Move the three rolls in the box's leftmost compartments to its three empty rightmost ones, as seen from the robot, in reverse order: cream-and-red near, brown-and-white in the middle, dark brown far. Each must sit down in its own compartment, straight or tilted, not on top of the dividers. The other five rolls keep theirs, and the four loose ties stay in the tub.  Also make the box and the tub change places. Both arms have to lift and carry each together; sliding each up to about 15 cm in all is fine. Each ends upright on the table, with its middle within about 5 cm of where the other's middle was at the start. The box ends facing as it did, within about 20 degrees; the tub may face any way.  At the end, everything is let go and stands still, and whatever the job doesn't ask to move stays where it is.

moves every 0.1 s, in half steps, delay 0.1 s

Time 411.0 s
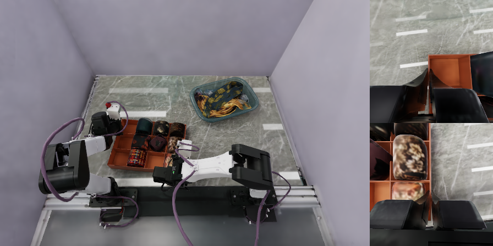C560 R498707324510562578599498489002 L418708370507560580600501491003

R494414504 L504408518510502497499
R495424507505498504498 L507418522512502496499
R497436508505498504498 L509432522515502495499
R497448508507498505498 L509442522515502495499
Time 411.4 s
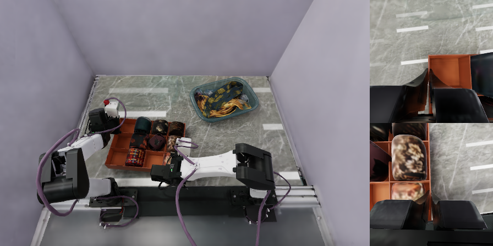C560 R497702323511564576599497488003 L417703369505563578600501492003

R497450508507498505498 L508444524515502495499
R497450509507498505498 L508442526517502495499
R497450509507498505498 L508442526517502495499
R497454509509498505498 L507444528517502495499
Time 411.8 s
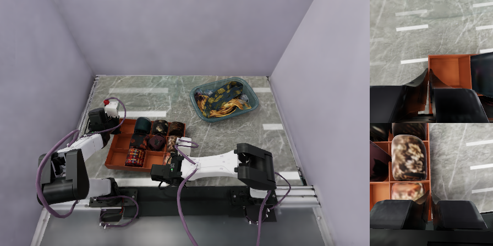C560 R497701323511564576599497489003 L417703368506564577600501492003

R497464509509498505498 L505452527517502495499
R494476511507500505498 L504464525516502497499
R495488509505502504498 L499478519511500500499
R494496506 L499486515508500501499
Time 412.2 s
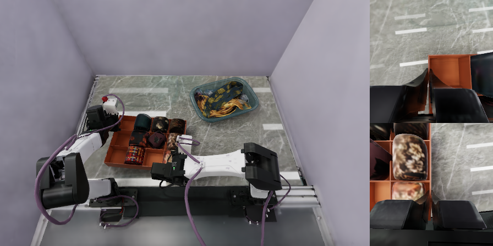C560 R498696324509563577599498490002 L418698370508561579600499491003

R492500504 L498488512508500501499
R492502504 L496490511508498503499
R493502502 L497492509506498502499
R494504500 L495496507
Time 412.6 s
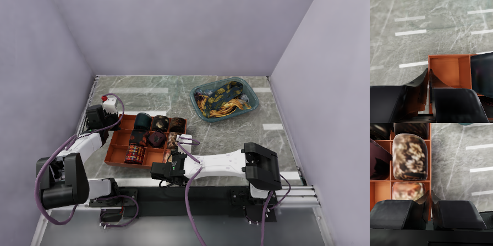C560 R498695324510562578599497490002 L418697371509559580600499490003

R494504500 L494498504
R494504498 L494498504
R494504498 L495500502
R494506498 L495500502
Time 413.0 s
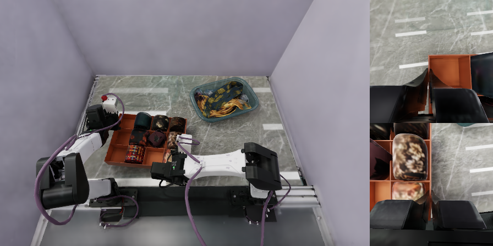C560 R498695325510561578599497490002 L418696372509558581600499490003

R496506499 L496502501
R497506497 L496502501
R497506497 L496502499
R497504497 L496504499
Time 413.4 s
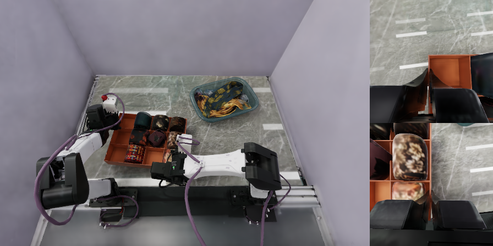C560 R498695325510561578599498489002 L418696372508557582600499490003

R497504497 L497504497
R497504497 L497504497
R495506515 L495504515
R490508533 L492504533
R485506558 L488502562498502499499
R480504578 L487502583
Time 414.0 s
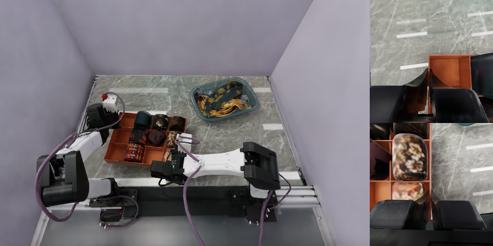C560 R497696327510562578599499488002 L418696375508557582600500490003

R484502569 L489500572
R483500570499498497499 L489500572
R483500570 L488500574
R481500576 L488502581497502497499
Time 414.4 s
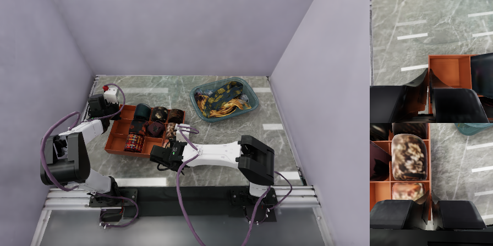C560 R495696338511562578599500486002 L416695387508557582599501489003

R481500582499496497498 L488504587
R481500582 L486504584
R480500578497496497498 L486504580494502498499
R478500577496494499498 L483504581
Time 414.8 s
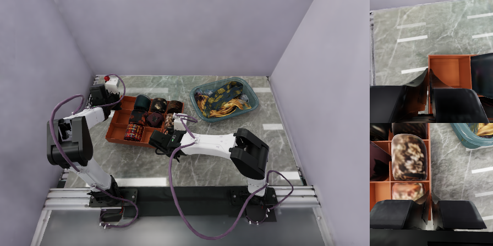C560 R492696352513561578599500484002 L414695402510556582599501488003

R478500579494494498498 L483506581494500498499
R479502575494494498498 L483508577492500497499
R478500577495494496498 L483508577492500497499
R478500577494494498498 L483508577492500497499
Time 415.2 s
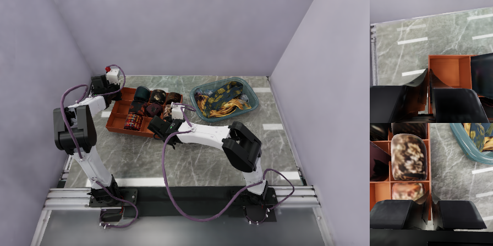C560 R489696365514561578598500482002 L412695416511555583599501486003

R479500575497492497498 L483506575492500497499
R480500578497492497498 L483508575492500497499
R480500578497492497498 L483508575491500497499
R479498575495492496498 L482510572491500497499
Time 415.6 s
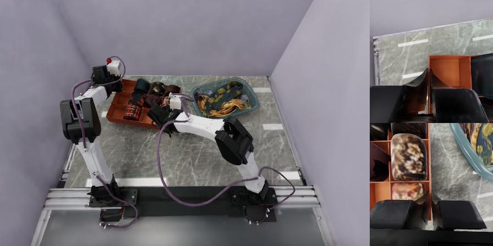C560 R487696378515561578598500481002 L411694430511555583599502485003

R479498575495492496498 L482510572491500497499
R480498573493490495498 L481512570489500496499
R482498568493490495498 L483514564487500495499
R483514558493490495498 L483532551487500495499
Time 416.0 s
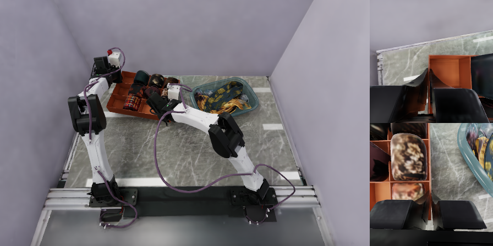C560 R484696392516561578598501479002 L408693446512553584599502484003

R487528542493490495498 L485548535485498495499
R492530523494490494498 L489552513485498495499
R493534508494490494498 L491556497485498495499
R496532501496490494498 L490552486487496495499
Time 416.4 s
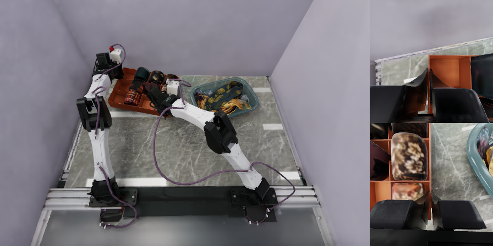C560 R482700400516562577598501479002 L408697454513554583598502483003

R496520501498490495499 L488532485489496496499
R496522501499492496499 L488534485491496497499
R496530501499492496499 L490542486491496497499
R496536499498492495499 L490548486491496497499
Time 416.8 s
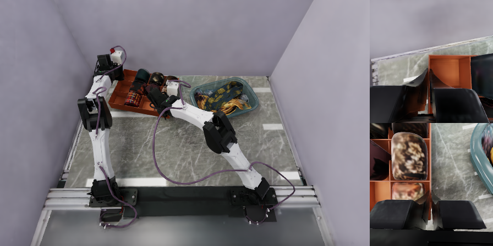C560 R482702400516562577598500480002 L407700454513555583598502483003

R496532499498492495499 L490546486491496497499
R498532499498492495499 L490544486491496497499
R499532497499492496499 L493546485491498497499
R499534497499492496499 L495548485491498497499
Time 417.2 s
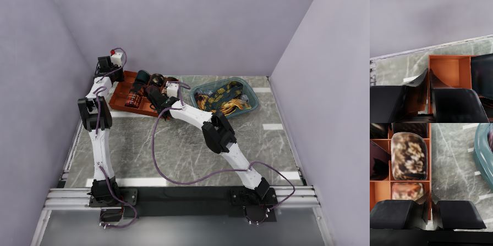C560 R482705400515562577598500480002 L407702454513555583599502483003

R499532497499492496499 L495548485491498497499
R499526497498492495499 L495540485489498494499
R499524496498492495499 L495538485489498494499
R499524496498492495499 L495538485489498494499
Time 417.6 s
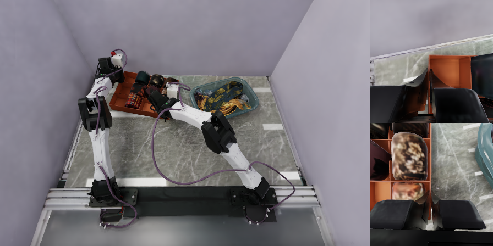C560 R481706400515562577598501480002 L407704454513555583599502483003

R501524496498492495499 L495538485489498494499
R499526496498492495499 L495538485489498496499
R499526496498494495499 L495536485489498496499
R501524496497494497499 L498532487491498497499
R502524494497496497499 L500526487492500497499
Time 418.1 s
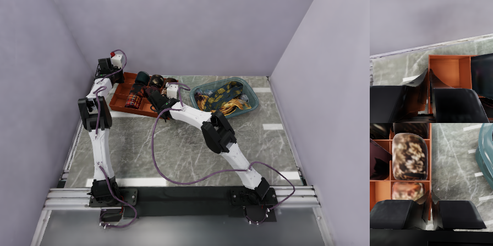C560 R481706400514561578598500482002 L406705454513555582599501484003

R502522494 L502522490492500497499
R503522492494498498499 L505514491494500498499
R503520491 L506512494
R503520491 L506510494
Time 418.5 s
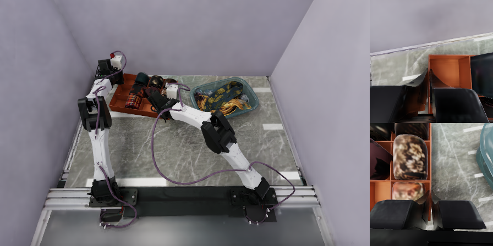C560 R481707401514561578598500483002 L405707453512556582599501485003

R503520491 L506510494
R503520491 L506510494
R503520491 L506510494
R503520491494498498499 L506510494
R503520491494498498499 L506508494
R503518491494498498499 L506508494
R503518491494498498499 L506506496
